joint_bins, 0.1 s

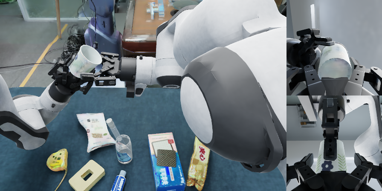R joints 30 24 -17 -112 109 92 0, 566 157 356, -1 99 11, -100 -1 1, 85. L joints 19 44 -5 -109 -104 45 4, 572 169 357, 1 -67 75, 0 75 67, 60. Camera 9 -23 747, 73 0 -68, 0 -100 -1

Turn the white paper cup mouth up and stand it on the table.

128 128 129 128 129 128 128 254 128 128 128 128 128 128 128 179
